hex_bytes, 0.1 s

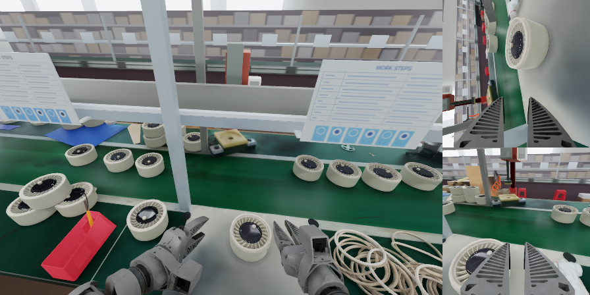R 195 515 338, -5 43 90, 100 -2 7, 29. L -58 538 345, 44 47 77, -23 88 -41, 49. Base. Camera 648, 0 55 84, 100 -1 0

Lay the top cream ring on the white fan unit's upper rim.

7EF8477518087F67F6961800800800800800800949800800800
